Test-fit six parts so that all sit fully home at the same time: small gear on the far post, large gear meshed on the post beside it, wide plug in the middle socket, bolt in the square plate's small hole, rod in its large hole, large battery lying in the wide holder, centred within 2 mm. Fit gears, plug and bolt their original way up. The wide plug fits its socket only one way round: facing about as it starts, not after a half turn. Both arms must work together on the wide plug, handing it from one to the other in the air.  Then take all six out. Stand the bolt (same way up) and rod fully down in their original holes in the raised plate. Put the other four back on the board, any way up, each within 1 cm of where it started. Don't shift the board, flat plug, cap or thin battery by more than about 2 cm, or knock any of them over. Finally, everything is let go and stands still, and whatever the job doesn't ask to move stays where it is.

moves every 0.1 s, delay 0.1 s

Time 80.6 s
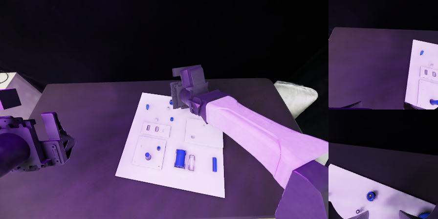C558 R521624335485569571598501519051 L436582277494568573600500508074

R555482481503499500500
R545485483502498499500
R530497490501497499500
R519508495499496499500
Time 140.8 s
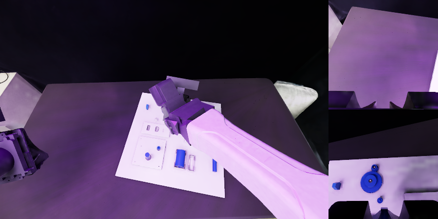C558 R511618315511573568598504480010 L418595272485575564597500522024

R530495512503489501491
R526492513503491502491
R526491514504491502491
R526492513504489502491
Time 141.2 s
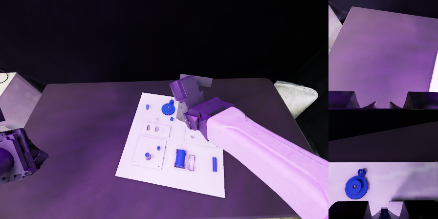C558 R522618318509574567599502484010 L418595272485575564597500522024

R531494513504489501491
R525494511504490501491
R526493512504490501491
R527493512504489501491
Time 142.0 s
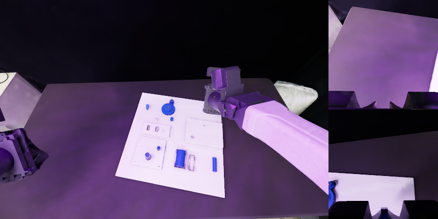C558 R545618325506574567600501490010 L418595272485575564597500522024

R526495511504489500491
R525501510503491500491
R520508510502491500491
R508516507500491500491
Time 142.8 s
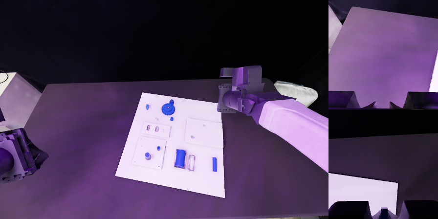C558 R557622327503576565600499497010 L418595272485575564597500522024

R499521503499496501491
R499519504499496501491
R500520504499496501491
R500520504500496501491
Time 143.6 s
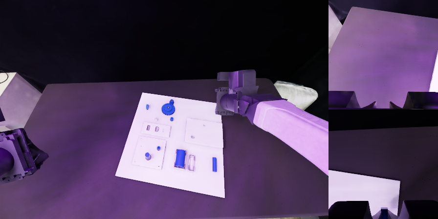C558 R557627327502578563600499498010 L418595272485575564597500522024

R500520501500496501491
R500519500499496501491
R500517499500496501491
R500517499500496501491
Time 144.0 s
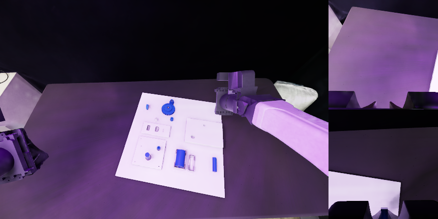C558 R557628328502577564600499498010 L418595272485575564597500522024

R500517499499496501491
R500514499499497501491
R499508500
R499502501
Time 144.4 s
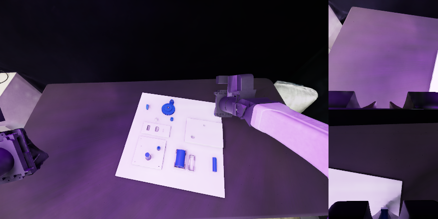C558 R557632327500578563600500500010 L418595272485575564597500522024

R499499501
hold
hold
hold
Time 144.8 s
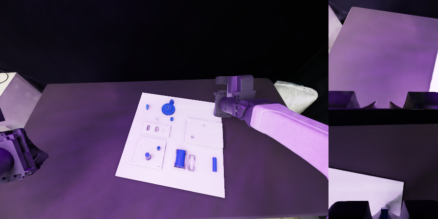C558 R557632327498577563600501502010 L418595272485575564597500522024

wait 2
R500498500
R500497500
R500497500500501500515
R500497500500501500515
R500497500500501500515
R500497500
R500497500
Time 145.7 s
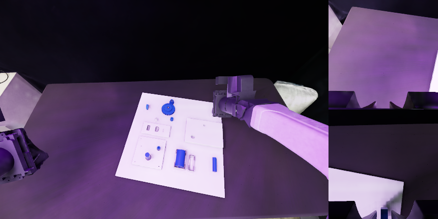C558 R557632327498577563600501502025 L418595272485575564597500522024

R500497500
R500497500
R500488499502500500500
R500478500503500500500
R500471500505500500500
R500464500506500500500
R495460500508499501500
R490461500508498501500
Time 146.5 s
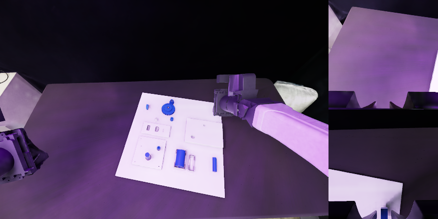C558 R557628328498576566600501502025 L418595272485575564597500522024

R469470498507492501521
R450479497506488501521
R430485497505482501511
R420486498504480500500
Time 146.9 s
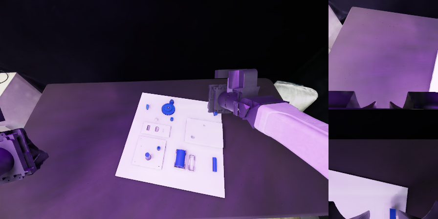C558 R549622328494572569600501508048 L418595272485575564597500522024

R420486502505479500500
R423486507505480501500
R429494507503481500500
R435502503500482499500
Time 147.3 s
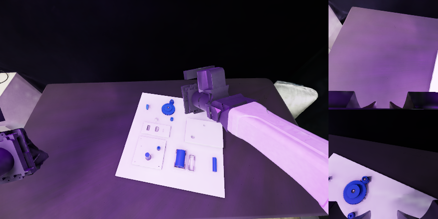C558 R524618328479569570596501528046 L418595272485575564597500522024

R452515498497486498500
R467525494494490497500
R484522493494494496500
R492515495496496497500
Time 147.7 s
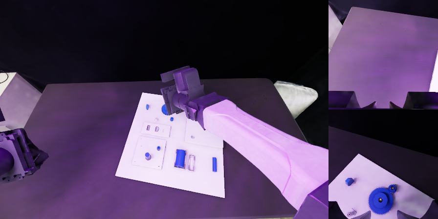C558 R508622329470569566591501541046 L418595272485575564597500522024

R496504497498497498500
R496498500
R496498500
R496498500
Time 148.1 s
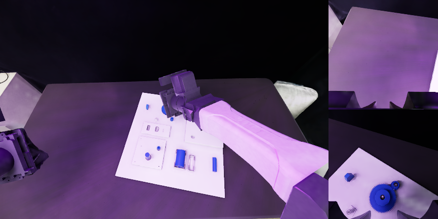C558 R508625328471571564591501541046 L418595272485575564597500522024

R496499500
R498500500
R498502499
R499504498
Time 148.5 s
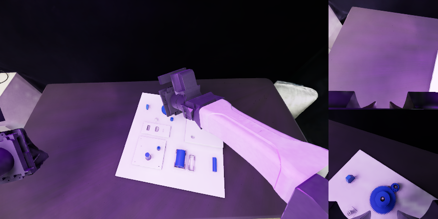C558 R508623328470571564591500542046 L418595272485575564597500522024

R499504499
R499503499
hold
hold
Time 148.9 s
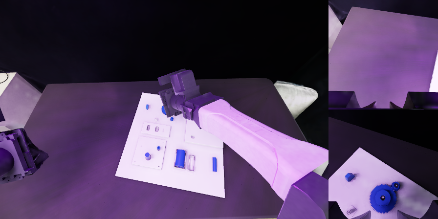C558 R508625328470572563590500543046 L418595272485575564597500522024

R499498500
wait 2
R495503507
R493506513502500501500
R491509517
R495508511
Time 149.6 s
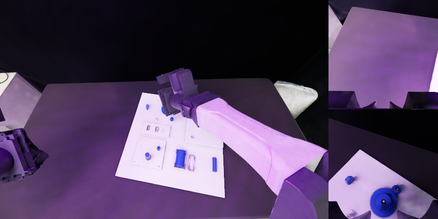C558 R507625330470572563590500543046 L418595272485575564597500522024

R495506511
R495503510
R494502512503500502500
R495503511503500501500
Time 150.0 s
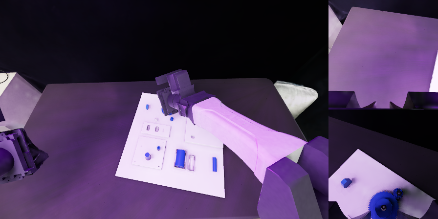C558 R506629332470572562590500543046 L418595272485575564597500522024

R496504509
R497504507502500501500
R497504507
R497503507
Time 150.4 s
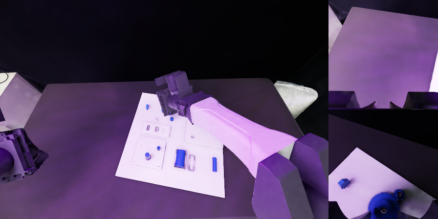C558 R505631332471573561590500543046 L418595272485575564597500522024

R497500507
R497498508503500502500
R497497508503500502500
R496497508503500502500
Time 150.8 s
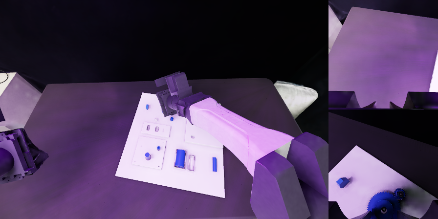C558 R505632332471574561590500543046 L418595272485575564597500522024

R497497507503501501500
R498497507503501501500
R498497506503501501500
R499497504
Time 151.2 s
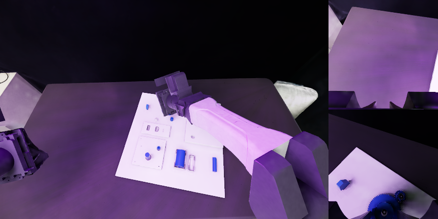C558 R505632333470573562590500543046 L418595272485575564597500522024

R500498503
hold
hold
hold
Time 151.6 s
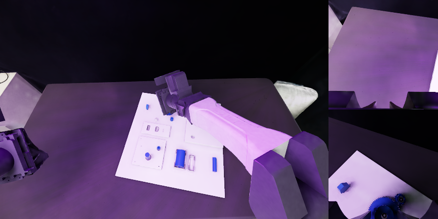C558 R504632334469572563590500543046 L418595272485575564597500522024

R500500499500500500460
R500500499500500500460
R501500499500500500468
R501501499500500500471
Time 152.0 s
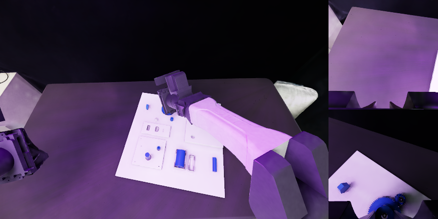C558 R504632334469572563590500543030 L418595272485575564597500522024

R501501499500500500471
R501501499499500500471
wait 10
R500492500501500500490
R499484502503500501490
R499476503504500502490
R499468504506500502490
R498460503507500503490
R498453503508500504490
R498454503508500504490
R499458503507500503490
R499464503506500503490
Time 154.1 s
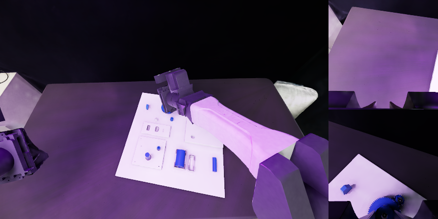C558 R504628335469570564590500543030 L418595272485575564597500522024

R499468503506500503490
R498469503506500503490
R498469503506500502490
R499472503505500502490
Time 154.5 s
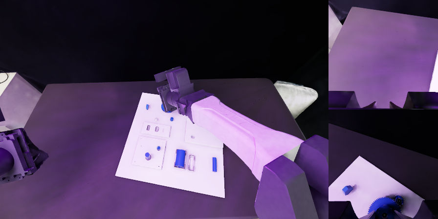C558 R504626335468569565590500543030 L418595272485575564597500522024

R499480502504500502490
R499492501
hold
R500506500
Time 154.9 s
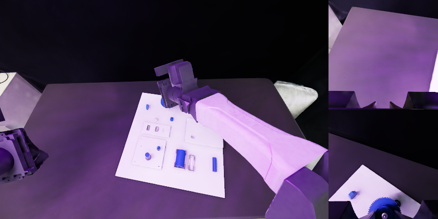C558 R504618335467565568590500543030 L418595272485575564597500522024

R500505500
R500505500
R500505500
R500505500
R500505500
R500505500
R500505500
R500505500
R514498501500503500490
R527491501501505501490
R528490500502505501490
R539488500502508501490
R544483503504509501490
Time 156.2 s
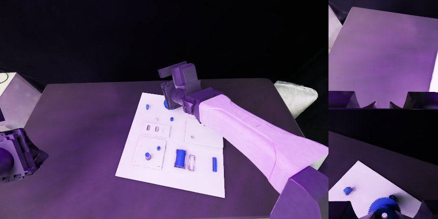C558 R508620334469567568591500541030 L418595272485575564597500522024

R548482503504510502490
R535483503504508502490
R535485502504508501490
R537488501503508501490
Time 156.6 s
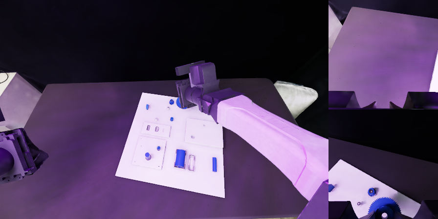C558 R521619335475566571594500533030 L418595272485575564597500522024

R543490499503509501490
R549492500502510501490
R550494501502511500490
R536501500500508500490
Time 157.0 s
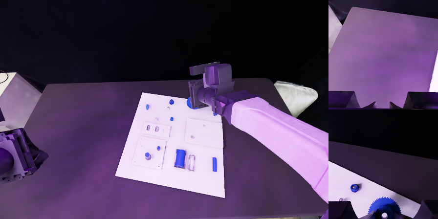C558 R534619334481567572597500525030 L418595272485575564597500522024

R523507498499505500490
R512513497498502500490
R508518496497501499490
R507517497497501499490
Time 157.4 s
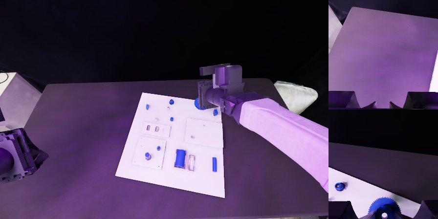C558 R540621334485568572598500520030 L418595272485575564597500522024

R507521497496501499490
R507525497496501499490
R507529497495501499490
R507527496495501499490
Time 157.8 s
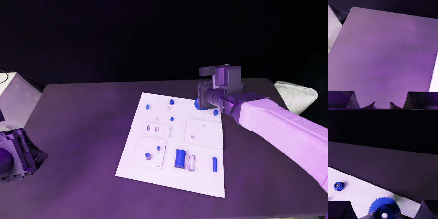C558 R540622334485568572598500520030 L418595272485575564597500522024

R507526496495501499490
R507524496496501499490
R507522497497501499490
R507524497497501499490
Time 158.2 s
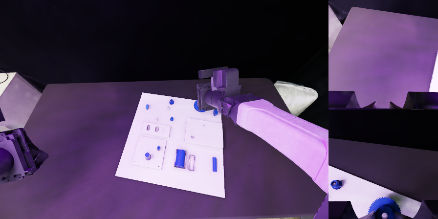C558 R540625334485569571598500520030 L418595272485575564597500522024

R507525497497501499490
R507524497497501499490
R507521496497501499490
R507518497497501499490
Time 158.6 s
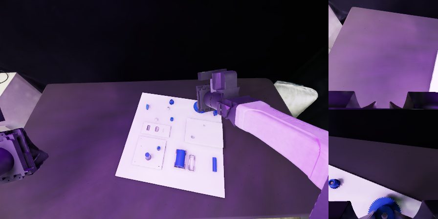C558 R540627334485570570598500520030 L418595272485575564597500522024

R507516497497501500490
R507516497497501500490
R507516497497501499490
R506515496497501499490
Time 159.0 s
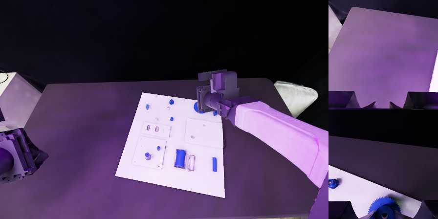C558 R541628334486570570598500519030 L418595272485575564597500522024

R503511496
R500504498
hold
hold
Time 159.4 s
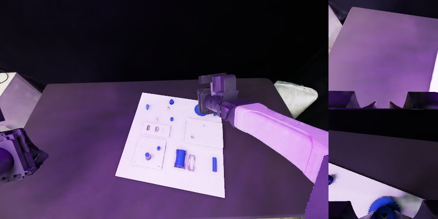C558 R542632333487572569598500519030 L418595272485575564597500522024

R500498500
R500497500
R500497500501500500516
R500497500501500500516
R500497500501500500515
R500497500
R500496501
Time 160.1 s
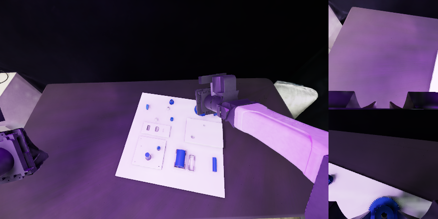C558 R542632333487571569598500519045 L418595272485575564597500522024

R500497501
R500497500
R500497500
R500488500502500500500
R500479501503500501500
R500472501504500501500
R499466501505500501500
R494462501507500501500
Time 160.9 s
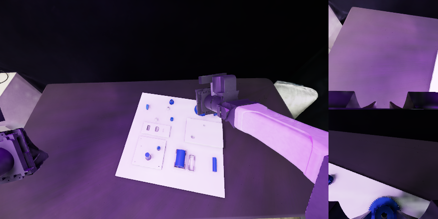C558 R542631333486571569598500519044 L418595272485575565597500522024

R489461500507499502500
R470468500506499502490
R453476501505499502490
R434481504504498502495
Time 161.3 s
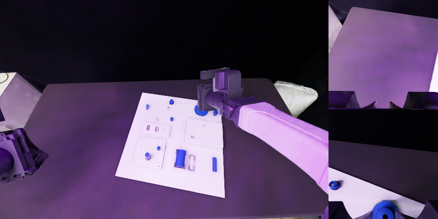C558 R540625334486567573598500520033 L418595272485575565597500522024

R425481509504499503506
R436489512502501502500
R451505507497503501500
R473525498492505498500
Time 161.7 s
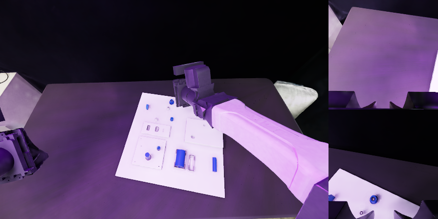C558 R515618337478561576596501527034 L418595272485575565597500522024

R487536494489505496500
R497529493491505496500
R500516495493504497500
R500504498496504499500
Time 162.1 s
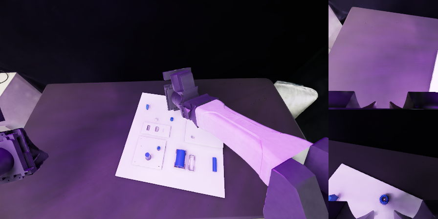C558 R511627336481566573597500525034 L418595272485575565597500522024

R499498499498503500500
R498498500498503500500
R498498500498503500500
R498499500
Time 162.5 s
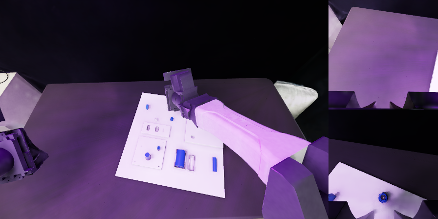C558 R511627336482567572597500524034 L418595272485575565597500522024

R498502498
R498506496
R499507496
R499504498
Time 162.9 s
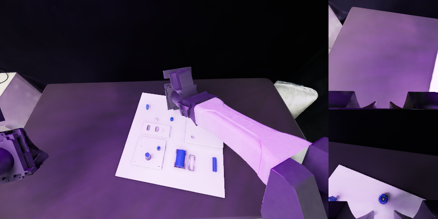C558 R511626336484567572598501522034 L418595272485575565597500522024

hold
R500497502
R500497502
R500497502
R498501510
R497504517502500501500
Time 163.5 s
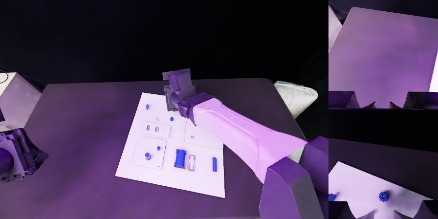C558 R511627336484568571598500522034 L418595272485575565597500522024

R497507521
R499511517
R500511513
R502509510
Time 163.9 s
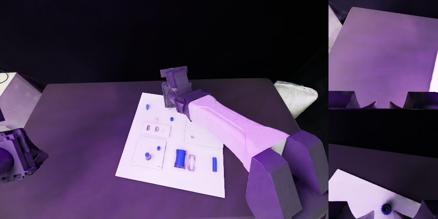C558 R508629341483567572598501522034 L418595272485575565597500522024

R503507508
R504508506
R505510504
R506512502498500499500
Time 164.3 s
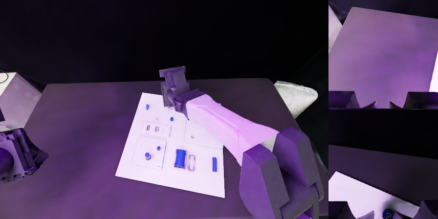C558 R507631343483567572598501522034 L418595272485575565597500522024

R506510502
R506507503
R505504503
R505502503
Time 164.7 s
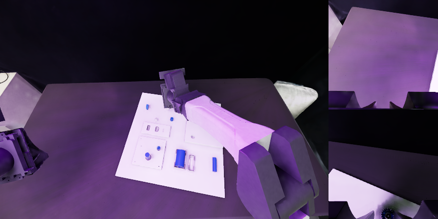C558 R507633343484568572598500522034 L418595272485575565597500522024

R506502503
R506502503
R505502503
R504502502
hold
